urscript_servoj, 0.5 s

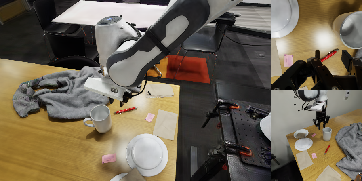R joints 15 36 -14 -105 16 141 89, 653 30 187, 3 4 -100, 99 -14 2, 44. Camera 477 406 696, 16 -67 -73, -97 -23 -1
servoj([0.2692, 0.6369, -0.2487, -1.8303, 0.2713, 2.4612, 1.5511])
rq_move(126)

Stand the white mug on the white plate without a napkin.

servoj([0.3168, 0.7866, -0.2719, -1.6159, 0.2510, 2.3557, 1.7094])
rq_move(128)
